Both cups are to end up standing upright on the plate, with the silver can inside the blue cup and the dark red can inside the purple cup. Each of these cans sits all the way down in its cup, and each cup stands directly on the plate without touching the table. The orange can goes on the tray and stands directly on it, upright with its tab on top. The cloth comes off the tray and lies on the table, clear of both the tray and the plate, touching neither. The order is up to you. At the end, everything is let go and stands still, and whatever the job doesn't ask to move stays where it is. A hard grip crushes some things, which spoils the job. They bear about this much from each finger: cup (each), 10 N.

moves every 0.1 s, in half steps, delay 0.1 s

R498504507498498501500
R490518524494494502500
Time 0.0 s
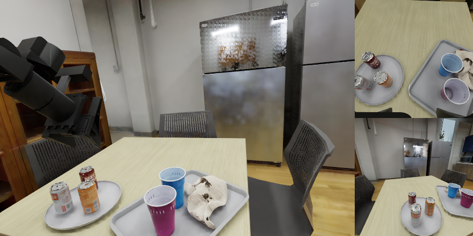C514 R436539361516567572597501477072

R477538549488490501500
R461570575480482503500
R445602587471478504500
R434622593468476504500
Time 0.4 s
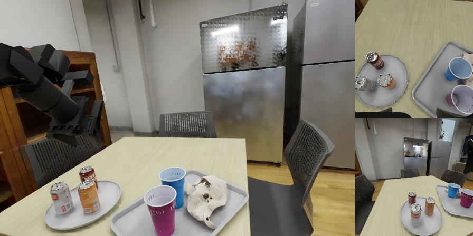C514 R432544369511570570599501484072

R423632591467474502500
R417638580468474501500
R417638566470476500500
R424630548474478499500
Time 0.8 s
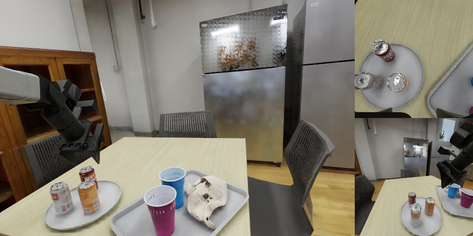C514 R419564384500581558600501498072

R438610533479482498500
R460580519483488497500
R480548510490492497500
R494526505496496498500
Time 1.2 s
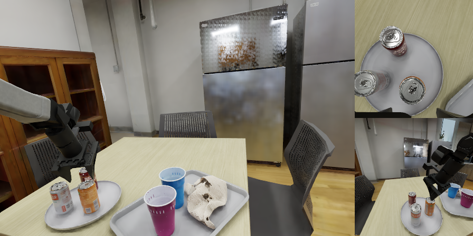C514 R409579389496587550600501506072

R498518501
R499520498494496499500
R498520497494496499500
R498520497494498499500
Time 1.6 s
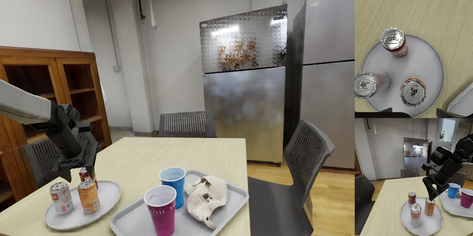C514 R409579390496586550600501507072

R498520497494498499500
R499518498
R499510498
R499504498
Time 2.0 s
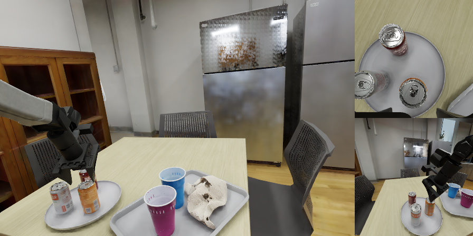C514 R409582390496587548600501507072

hold
hold
R497520512
R496542525
R495560534
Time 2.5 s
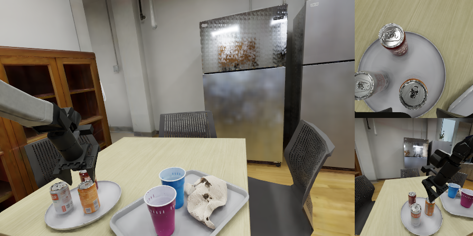C514 R408583391496587549600501508072

R494568529
R496544518
R497518510
R500498507
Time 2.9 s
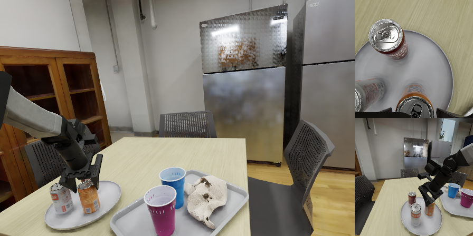C514 R408593395496588547600501508072

R500494507
R499496506
R501496504
R500498503500500500460
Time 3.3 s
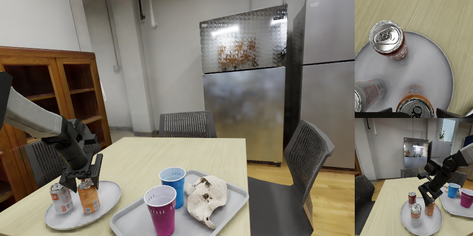C514 R407593396495588547600501508072

R500498503500500500460
R500500500500500500460
R500500500500500500460
R500500500500500500460
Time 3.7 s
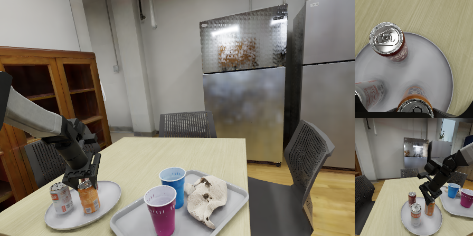C514 R407593396496588548600500508055

R500500500500500500460
R500474497506500501490
R501448494510500500490
R501426492516500501490
R500402490518500501490
R500408490518500501490
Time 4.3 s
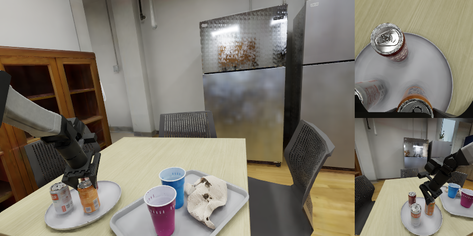C514 R407591396496587549600500508055

R501430492516500501490
R502458489508500501490
R502476486
R501476487
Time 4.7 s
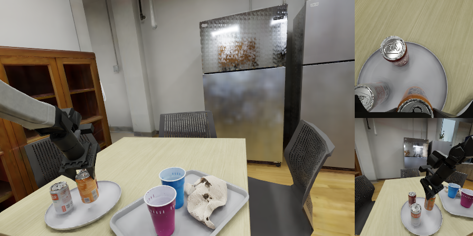C514 R407583396495584554600500508055

R501476487
R501476492
R500476497
R500484500
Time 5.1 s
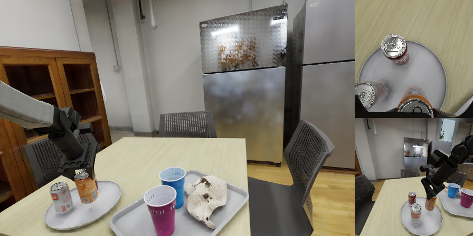C514 R408581395495584555600500508055

R500496497
R500504497
R500506497
R499504498
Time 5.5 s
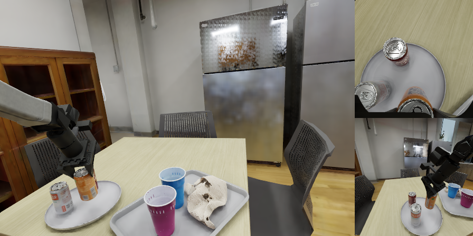C514 R407580395495583556600500508055

R499504498
hold
R500504500
hold
R520500483497506500490
R538496467496512501490
R557492453496518501490
R576480452500524500490
R583474454502526499490
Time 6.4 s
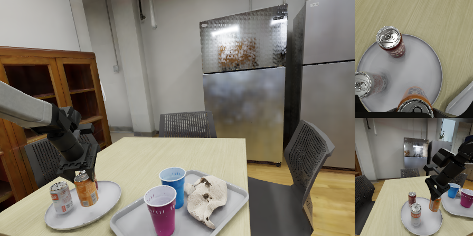C514 R412581389497585552600501505055

R581476456502526499490
R581480456502526499490
R582486453500528500490
R587488459502528499490
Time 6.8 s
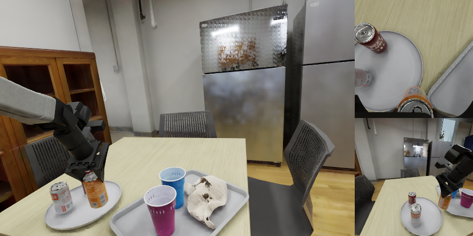C514 R424577381503585553600501492054

R590486467506528498490
R586486472508526497490
R586502489509522496490
R585516508511520495490
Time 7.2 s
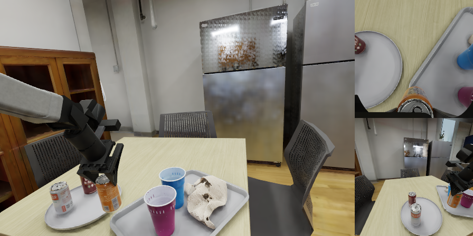C514 R438576375511584553598501479054

R567538513503514498490
R545560511491508501490
R524578510484504502490
R517578513482502503490
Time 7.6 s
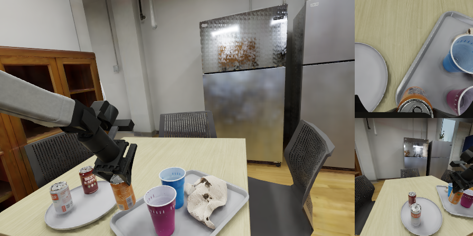C514 R447580376515583554596501471054

R519554519490502503490
R519540523493502500490
R521528529
R521524529499502498490
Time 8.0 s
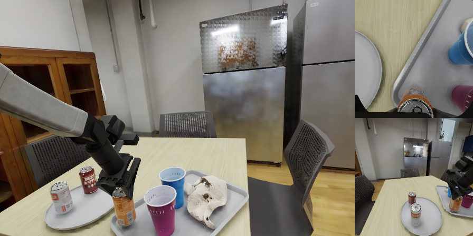C514 R446589375513588546596501471054

R520518525
R519512523
R519506523
R519504523
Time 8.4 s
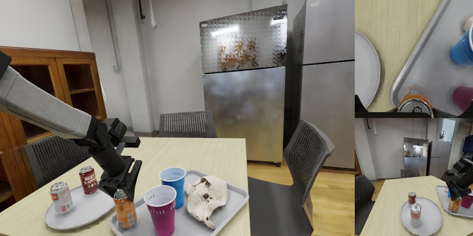C514 R447591375513588545596501471054

R519504523
R516506515
R510504507500500497514
R507502502499500498512
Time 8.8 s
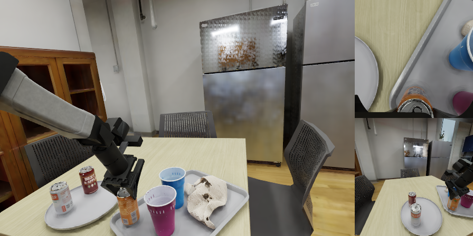C514 R448592378513588546595501470055

R504500502499500498512
hold
R497488485502500499500
R494464478508500497500
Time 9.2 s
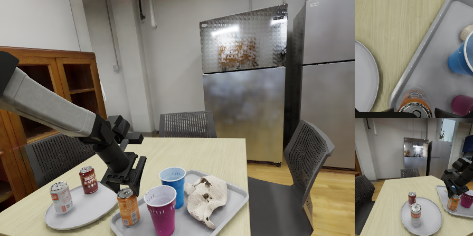C514 R449590380514587548596501470067

R489424468516500495500
R489386461526500491500
R490384465526500491500
R490406465520500493500
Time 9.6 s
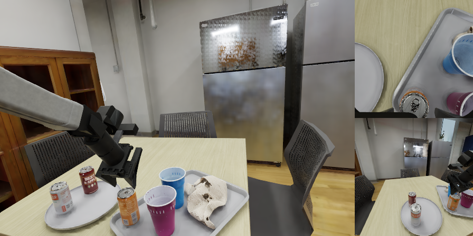C514 R449578378517581557596501471067

R488462467506500498462
R488502464497500502462
R489520468492500503477
R490516470492500503500
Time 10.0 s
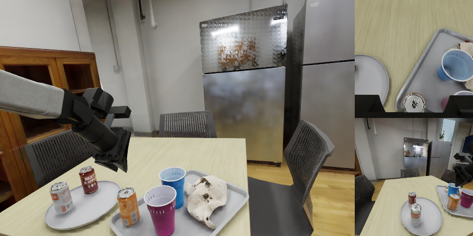C514 R448568377519575563596500471027

R491510474494500502506
R492510476
R493506480
R496500488
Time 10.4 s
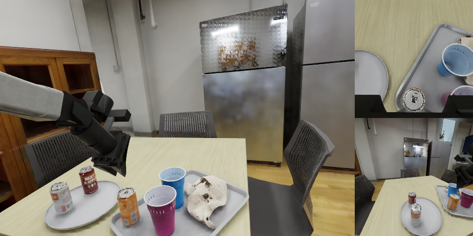C514 R448570375519577561596500471029

R498498494
hold
hold
hold
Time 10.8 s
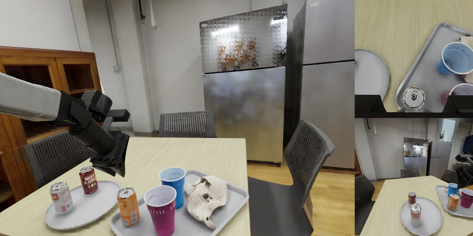C514 R447569374519577561596500471029

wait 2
R505500504
R524500512497504502500
R550500525495510506500
R581498547495514506500
R604500561494516509500
R617510558494518512500
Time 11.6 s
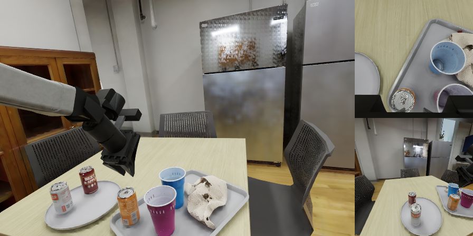C514 R457570375521580556593501464029

R625520553493518515500
R628530543495518516500
R621536533497516517500
R605538525499514516500
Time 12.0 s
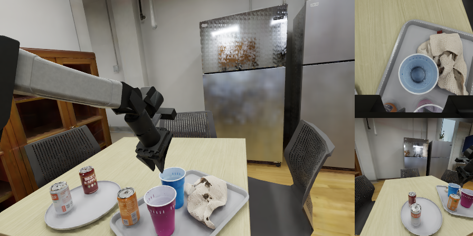C514 R478573380522585547587504451029

R581534520499510513500
R551526519501504509500
R525518521504498505500
R508512521504496505500
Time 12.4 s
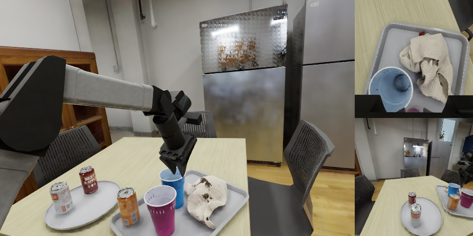C514 R492577379521587544583508444029

R503510520502496503500
R503512520
R503516518
R503516518
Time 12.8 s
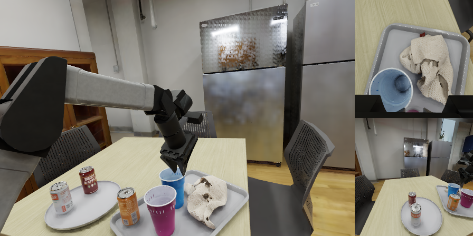C514 R492576380521587544583509445029

R501514514
R500508510
R499500506
R499496506
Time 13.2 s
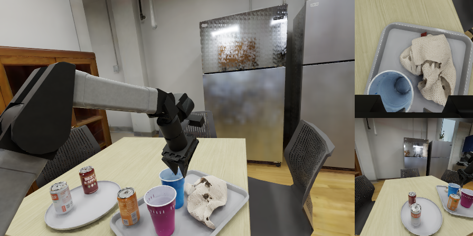C514 R492579381519588544583510445029

R498496504
R500498503
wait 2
R504516512
R507532520
R509542523
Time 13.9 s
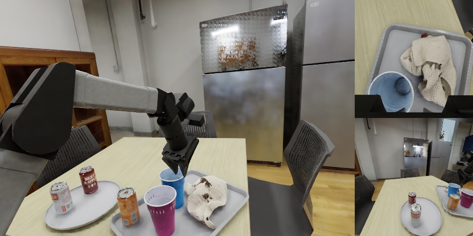C514 R493579382519587545583510445029

R505536514
R502528513
R503518518
R504516519
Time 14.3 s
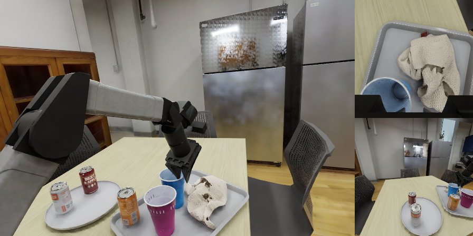C514 R494585384519588544583510445029

R502518516
R501520514
R502520513
R501518514
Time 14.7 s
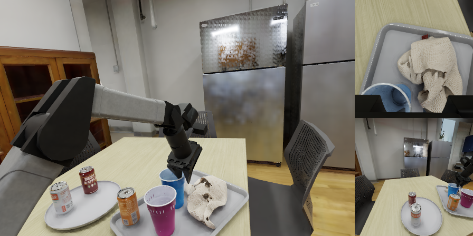C514 R495587386519587545583510446029

R499516513
R499510508
R498506507
R499504506
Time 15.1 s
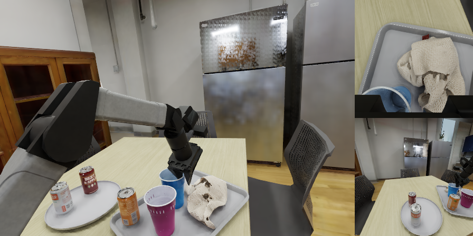C514 R495589387519588545584510446029

R499504506
R499504506
R498504504
R500504503
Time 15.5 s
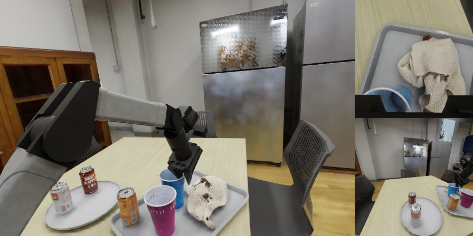C514 R495589387519587545584510446029

hold
hold
hold
hold
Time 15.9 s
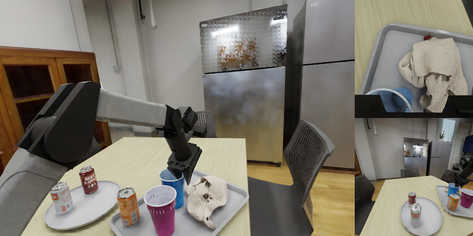C514 R495590388518587545583510446029

hold
R502498499500500500477
R502500499500500500477
R502500499500500500491
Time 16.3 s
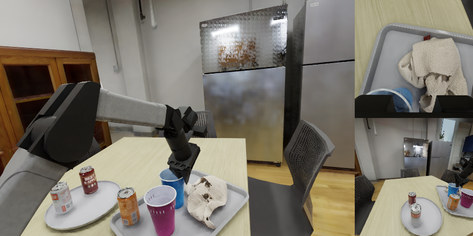C514 R495590388519587545583510446010

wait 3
R498474497503500498500
R498448494508500494500
R497426492511500492500
R495404489513500491500
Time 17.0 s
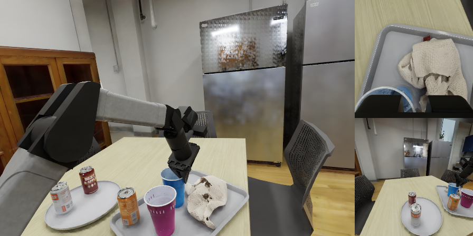C514 R495589388519587545583510446005

R494410492513500491500
R494428492510500493500
R493456488
R492474486
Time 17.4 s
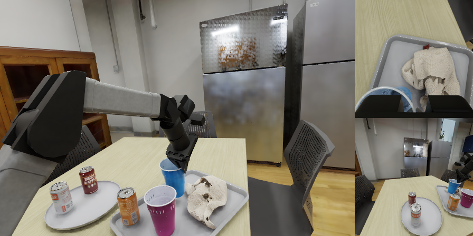C514 R496580389522584550584510446005

R492478486
R492478486
R493476490
R496474495
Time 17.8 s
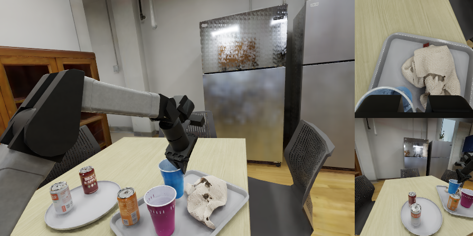C514 R495580388522584549584510446005

R499482498
R499494498
R498506497
R498508497
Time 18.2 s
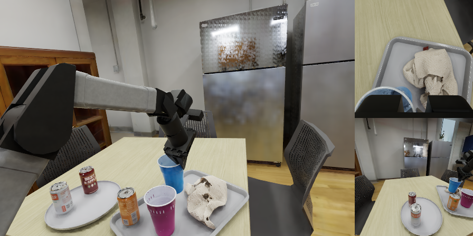C514 R495576388524583551584509446005

R498508497
R499508498
R500506500
R499506498
R500506500
R500506500
R500504500
R500504500
R477502512498494501500
R452502523498488501500
R429498532498482501500
R413496541498478501500
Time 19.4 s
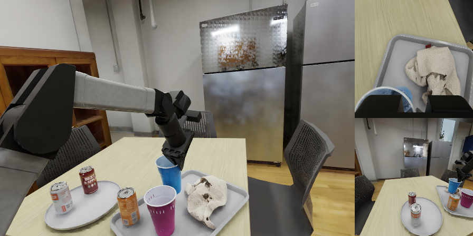C514 R491577388521584550585510448005

R412486542500478500500
R442482530502486499500
R446480527502486499500
R440478529502484499500
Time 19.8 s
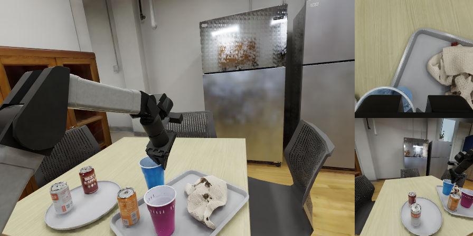C514 R477579394514585550590510458005

R430474536502482499500
R446472534505486496500
R444468538506484495500
R441466541509484496500
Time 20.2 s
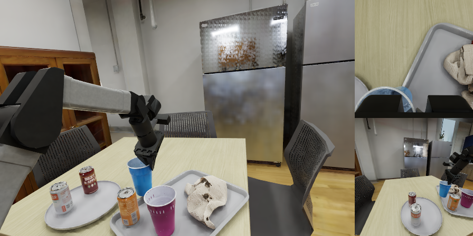C514 R466579397509587549593510465005

R432464542508482497500
R450464537508486497500
R444462536509484496500
R439466532512484496500
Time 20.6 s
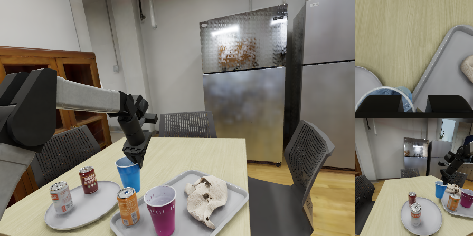C514 R455578401504587549596510473005

R427468529510480497500
R442468522510484497500
R435468513512484496500
R430468506513482498500
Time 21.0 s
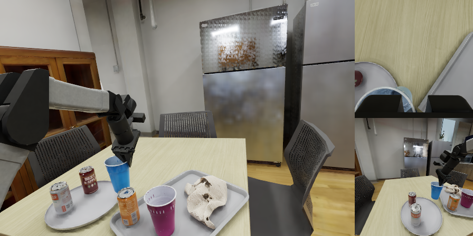C514 R445578404501587550598510482005

R421468501513480498500
R439468505513484498500
R437482499512484499500
R434494494512484499500
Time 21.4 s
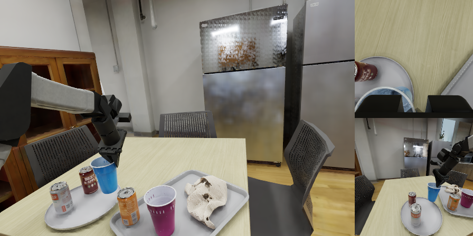C514 R433576403497585553599510490005

R447498492507486500500
R456514497503488500500
R469526508500492500500
R481534511498494501500
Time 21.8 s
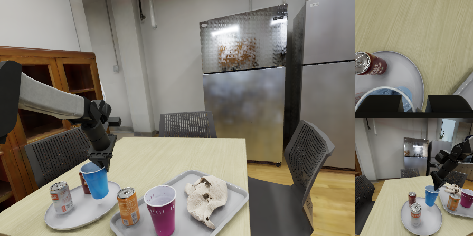C514 R426579401494585553599510496005

R488546514496496501500
R491556511493496500500
R493564510488496501500
R494554512491496501500
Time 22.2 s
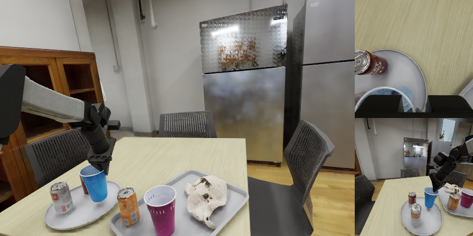C514 R424584401493586551599510497005

R495542516
R495522521
R495512521
R495508521
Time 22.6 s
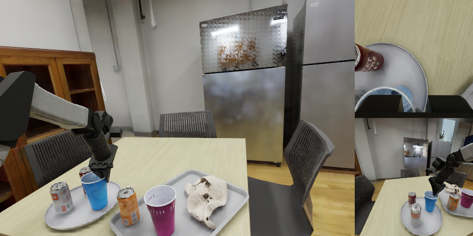C514 R424589400493588547599510496005

R495508521
R495508521
R495508521
R495506516502498499524
R495502511502498499524
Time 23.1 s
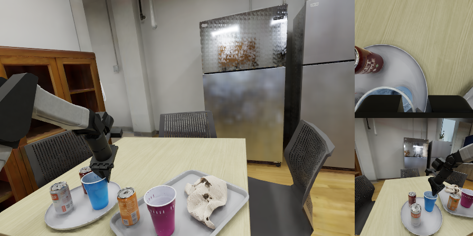C514 R424590402493587548599510497010

R498502507500498500513
hold
R503480498504500499500
R503460490507500500500
